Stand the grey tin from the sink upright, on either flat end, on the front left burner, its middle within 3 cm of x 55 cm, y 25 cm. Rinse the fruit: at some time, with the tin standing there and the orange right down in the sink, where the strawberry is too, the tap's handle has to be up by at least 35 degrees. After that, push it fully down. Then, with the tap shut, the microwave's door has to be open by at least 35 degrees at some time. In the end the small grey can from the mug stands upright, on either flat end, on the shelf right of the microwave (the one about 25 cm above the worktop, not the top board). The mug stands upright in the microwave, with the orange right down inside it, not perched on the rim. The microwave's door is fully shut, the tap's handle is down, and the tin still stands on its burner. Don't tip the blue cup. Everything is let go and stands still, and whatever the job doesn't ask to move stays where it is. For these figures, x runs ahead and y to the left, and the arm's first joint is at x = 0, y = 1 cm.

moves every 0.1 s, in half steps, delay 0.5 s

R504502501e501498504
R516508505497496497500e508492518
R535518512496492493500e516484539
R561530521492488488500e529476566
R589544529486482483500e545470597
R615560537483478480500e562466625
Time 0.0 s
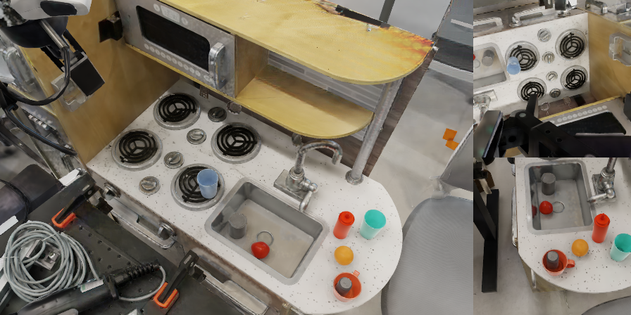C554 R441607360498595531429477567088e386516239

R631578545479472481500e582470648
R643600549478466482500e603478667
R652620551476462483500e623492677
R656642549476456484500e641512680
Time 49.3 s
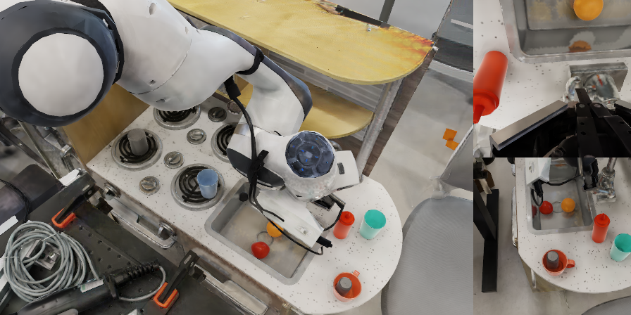C554 R539704366513593534418491557000e448566326

R500526500505500496500
R502536499509500495500
R503544497510502493500
R505550496512502490500
R507554496512502490500
R511554501512502490500
R516552505512502490500
R522548510510502491500
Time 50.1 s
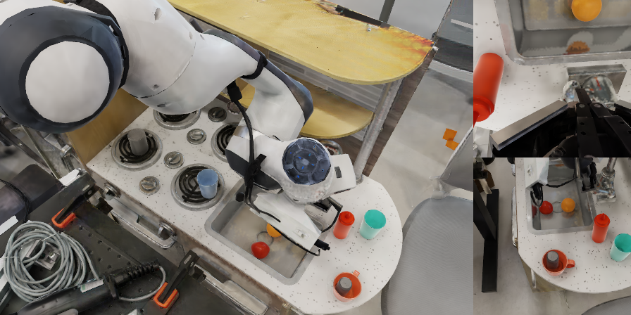C554 R537706366514592537418490556000e450567324

R523544514508502491500
R524542516506502492500
R522540516506502492500
R521534512505502494500
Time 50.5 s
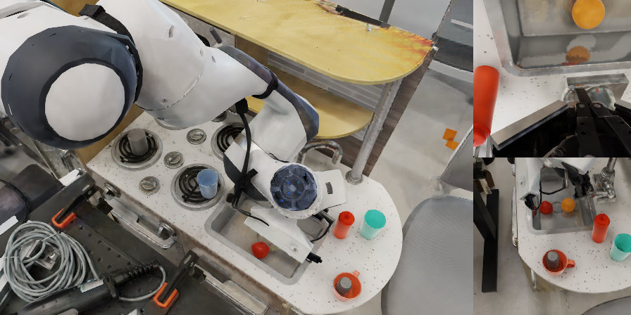C554 R536712365517589543417489555000e453569323

R518528509503502495500
R517522507
R517520507
R516518505
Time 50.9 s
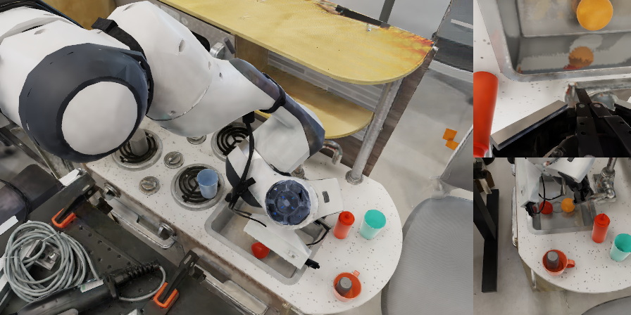C554 R537715366519587546417489555000e455572323

R514518504
R508496491
R502472479503502497500
R498438473514502491530
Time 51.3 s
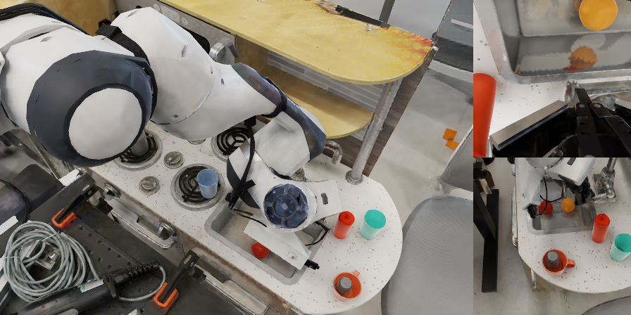C554 R537716367520586546417490555000e455574323

R490406468522502485530
R482384470532500482540
R476374472536498480540
R476400478527498487533
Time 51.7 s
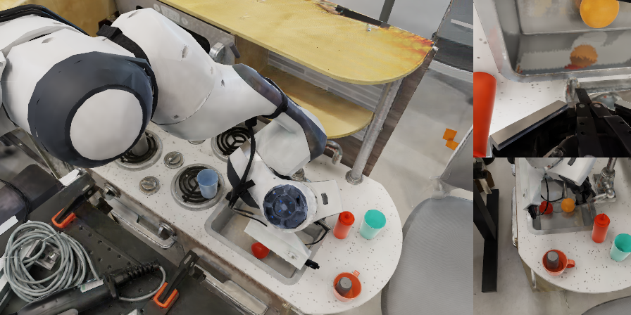C554 R538716367521586547417490555000e455573322

R476432483517498495523
R476460491508498500513
R478478496
R480486498
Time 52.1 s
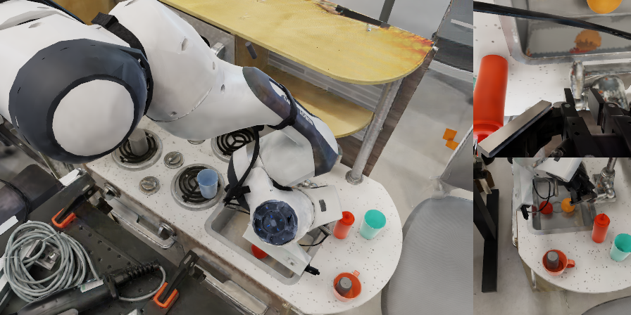C554 R539706364530577556417491555032e455566319

R481488500
R485488498
R491488499
R497490499
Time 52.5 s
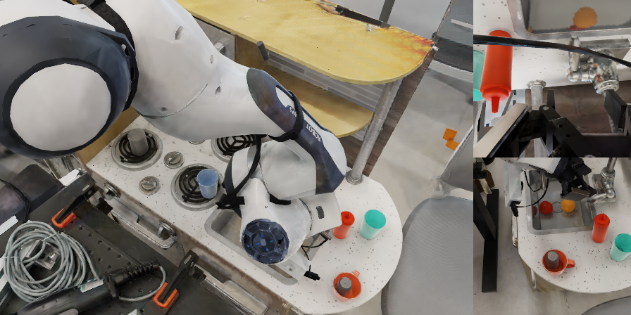C554 R539699362532573561417491555056e455558316

R500494500
hold
hold
R502504499
